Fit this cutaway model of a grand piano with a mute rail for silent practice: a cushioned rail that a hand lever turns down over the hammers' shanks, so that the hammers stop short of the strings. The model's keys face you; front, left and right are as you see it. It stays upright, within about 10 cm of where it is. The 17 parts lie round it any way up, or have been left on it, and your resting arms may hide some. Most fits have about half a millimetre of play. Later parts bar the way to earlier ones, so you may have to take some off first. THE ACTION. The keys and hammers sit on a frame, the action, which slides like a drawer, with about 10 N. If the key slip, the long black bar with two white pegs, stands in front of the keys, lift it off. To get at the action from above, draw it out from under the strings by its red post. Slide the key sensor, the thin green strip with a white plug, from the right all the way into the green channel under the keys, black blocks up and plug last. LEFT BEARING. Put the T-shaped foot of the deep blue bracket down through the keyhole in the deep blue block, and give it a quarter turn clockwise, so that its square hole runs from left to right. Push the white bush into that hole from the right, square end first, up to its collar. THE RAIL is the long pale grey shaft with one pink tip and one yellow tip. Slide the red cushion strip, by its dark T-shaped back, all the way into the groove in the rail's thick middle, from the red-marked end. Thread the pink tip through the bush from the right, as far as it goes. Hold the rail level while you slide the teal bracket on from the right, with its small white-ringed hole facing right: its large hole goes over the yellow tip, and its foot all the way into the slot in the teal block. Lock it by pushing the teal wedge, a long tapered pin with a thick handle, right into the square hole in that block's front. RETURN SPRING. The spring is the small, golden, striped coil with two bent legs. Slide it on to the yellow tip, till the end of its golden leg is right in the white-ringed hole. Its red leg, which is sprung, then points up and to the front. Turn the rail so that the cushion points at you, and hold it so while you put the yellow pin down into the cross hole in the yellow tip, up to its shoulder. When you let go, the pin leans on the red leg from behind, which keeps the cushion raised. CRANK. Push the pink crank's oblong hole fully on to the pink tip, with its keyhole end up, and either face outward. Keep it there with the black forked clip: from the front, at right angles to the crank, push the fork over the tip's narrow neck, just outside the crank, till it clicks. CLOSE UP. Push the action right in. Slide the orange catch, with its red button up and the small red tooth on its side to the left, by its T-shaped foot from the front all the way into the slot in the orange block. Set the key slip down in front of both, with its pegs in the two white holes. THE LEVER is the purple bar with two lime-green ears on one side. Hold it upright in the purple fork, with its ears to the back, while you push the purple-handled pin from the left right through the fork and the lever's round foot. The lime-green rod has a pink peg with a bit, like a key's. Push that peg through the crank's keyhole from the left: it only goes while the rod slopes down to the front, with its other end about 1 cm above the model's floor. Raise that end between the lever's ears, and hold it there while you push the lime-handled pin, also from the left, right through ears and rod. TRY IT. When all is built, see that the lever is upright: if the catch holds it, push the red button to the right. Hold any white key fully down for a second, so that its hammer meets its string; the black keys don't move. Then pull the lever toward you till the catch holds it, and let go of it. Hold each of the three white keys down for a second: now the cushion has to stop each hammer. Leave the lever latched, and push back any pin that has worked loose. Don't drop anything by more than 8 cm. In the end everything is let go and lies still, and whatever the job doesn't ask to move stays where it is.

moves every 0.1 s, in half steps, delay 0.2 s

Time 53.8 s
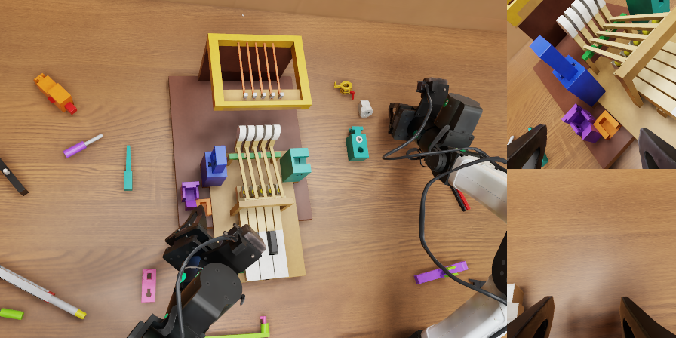C569 R634706351502568573600500497050 L528683281525553581573545448066

R475416493492494499510
R448402475484486498505
R429390466484480498500
R413434465478474498500
R413486463474474499500
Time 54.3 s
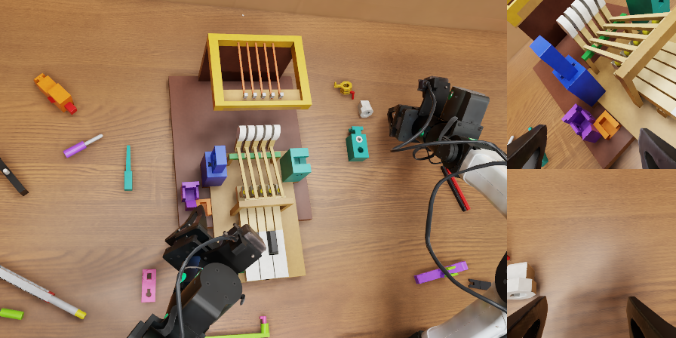C569 R631702345500578562600501499059 L528683281525553581573545448066

R441518484482482498500
R465530506492490499500
R482536514
R485534512
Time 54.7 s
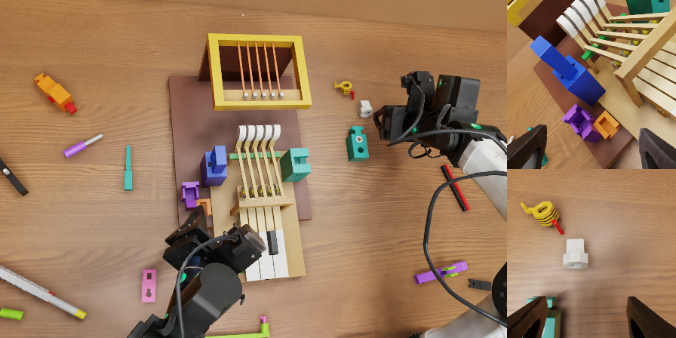C569 R620700342493585552599501510059 L528683281525553581573545448066

R485518507
R485502505
R486496503
R486496503
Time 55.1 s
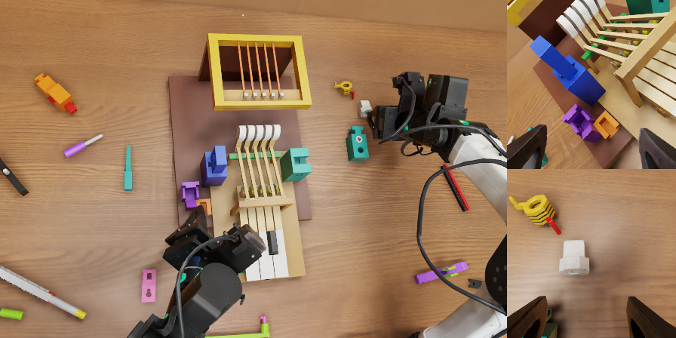C569 R620704343493586550599502511059 L528683281525553581573545448066

R486498501
R486498501
R490500499
R496500500
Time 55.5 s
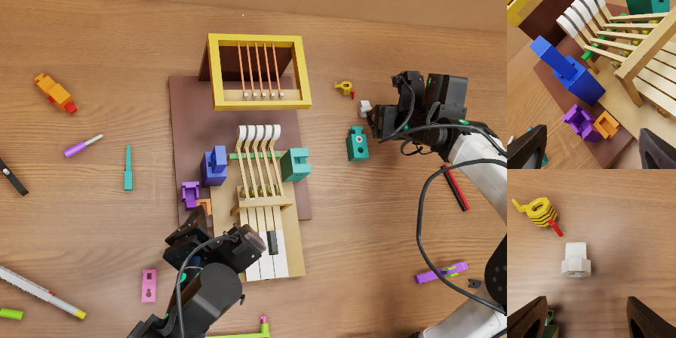C569 R619704343493586550599502511059 L528683281525553581573545448066

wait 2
R497508506
R497518512
R496526516
R497532514500500498500
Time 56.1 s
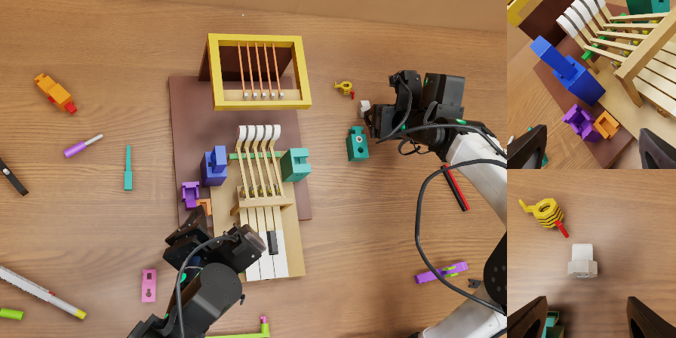C569 R617704344492586551599502512059 L528683281525553581573545448066

R496532516
R496530516
R496530516
R498530516498500498500
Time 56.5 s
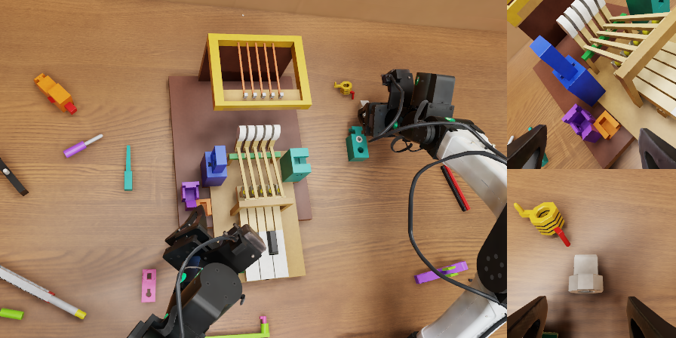C569 R616710347492586551599502514059 L528683281525553581573545448066

R501520510
R504512504
R504502502
R504500502
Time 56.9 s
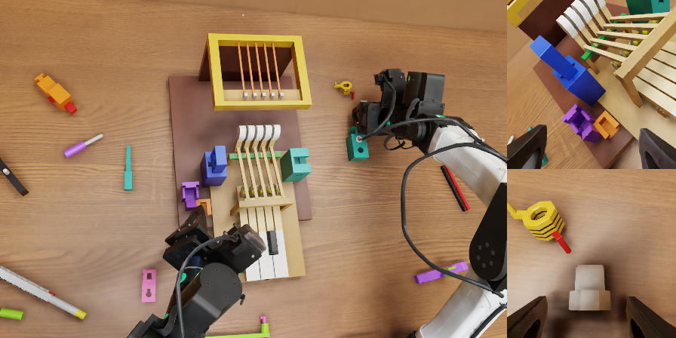C569 R615713349491586550599502514059 L528683281525553581573545448066

R504502502
R504504500
R504502500
hold
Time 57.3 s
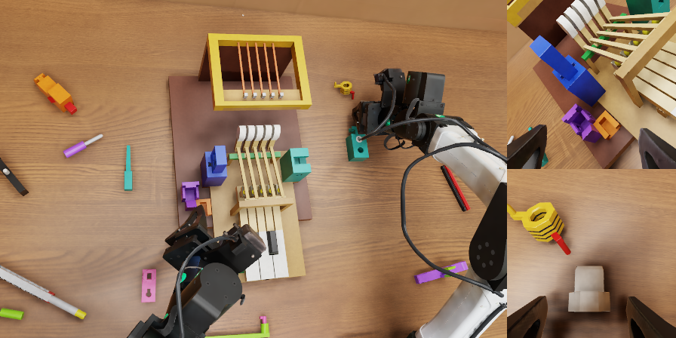C569 R615713349492586551599501514059 L528683281525553581573545448066

hold
R502502500500500500460
R500502500500500500460
R500502500500500500461
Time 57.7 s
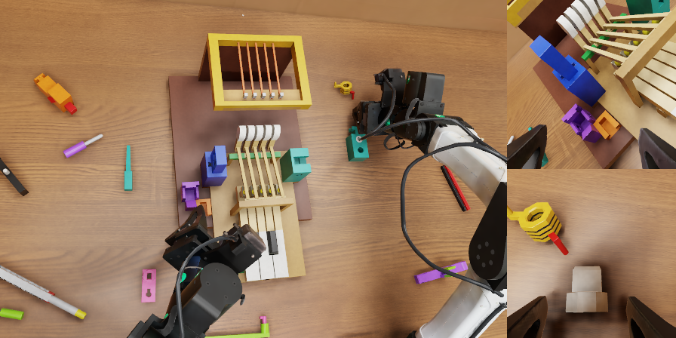C569 R616713349492586550599501514039 L528683281525553581573545448066

R500500500500500500473
R500500500500500500473
R500500500500500500473
hold
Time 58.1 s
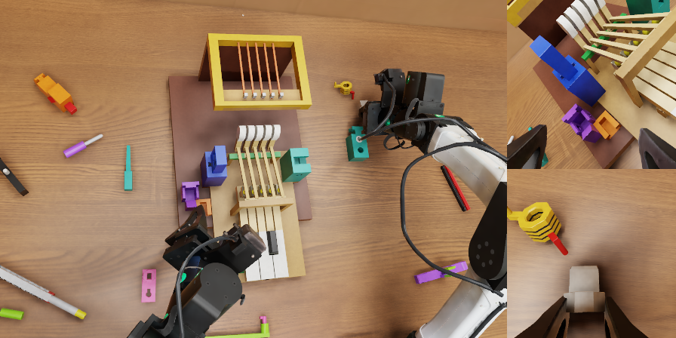C569 R616713349492586551599501514027 L528683281525553581573545448066

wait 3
R496452498504496500490
R491404493506494501490
R471384465502482500490
R453366451506470501490
R438362441508460503490
R429374430506454505490
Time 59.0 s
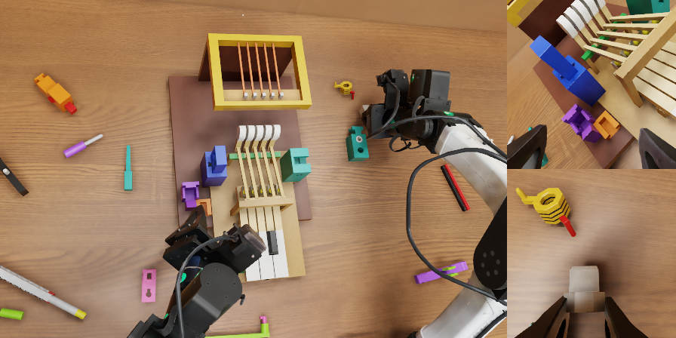C569 R614707344492589545599501517027 L528683281525553581573545448066

R420392421505448507490
R412400418505442509490
R400412413505434511490
R393422410505428513490
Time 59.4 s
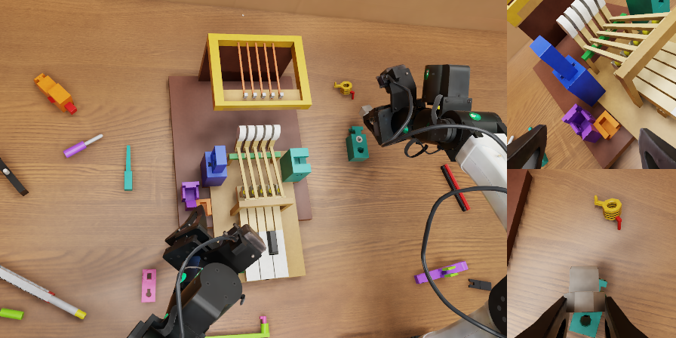C569 R604688334482589542593501538027 L528683281525553581573545448066

R384426414508422515490
R378426413512418519490
R376422415516414524490
R376418415517412526490
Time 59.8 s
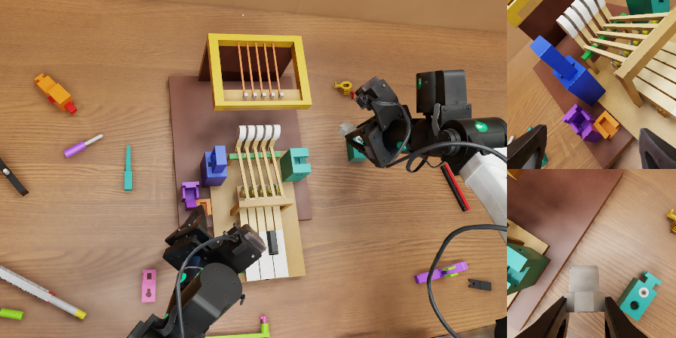C569 R586679318463588529570506571027 L528683281525553581573545448066

R378416413519410530490
R379416409521410534490
R380430417522408538490
R383446425522408542490
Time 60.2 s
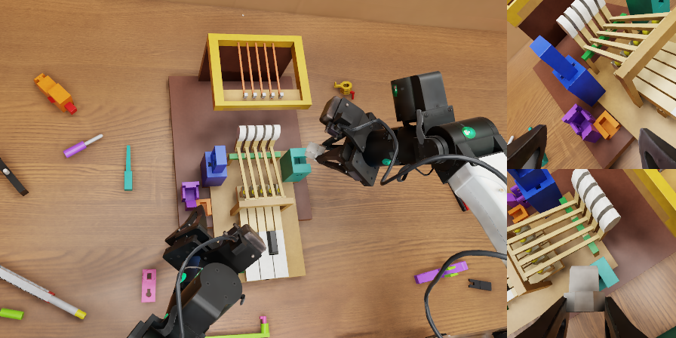C569 R567672306446583511533509594027 L528683281525553581573545448066

R414500479517432534490
R445556524507456525490
R467586549502478516490
R473584549501488512490
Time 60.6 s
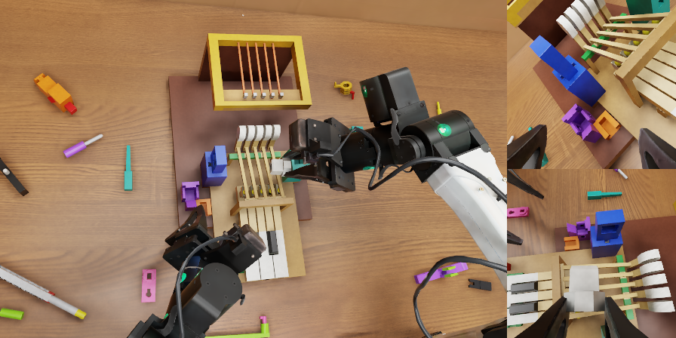C569 R552671302433574496495501600027 L528683281525553581573545448066

R465546529499492510490
R453518509497496510490
R452492499499498510490
R453484487497498508490
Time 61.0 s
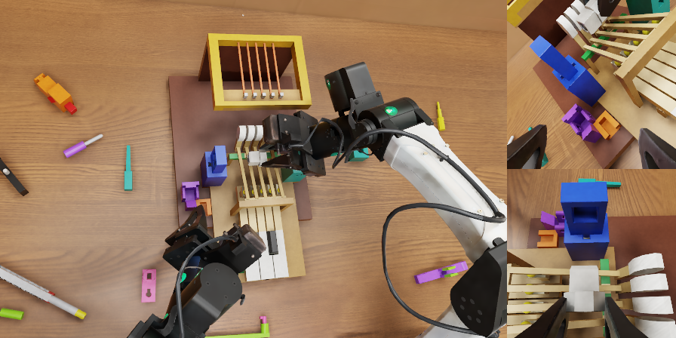C569 R548685310432573494491500600027 L528683281525553581573545448066

R471486489493500507490
R487490493493502505490
R494492495493502505490
R494492495493502505490
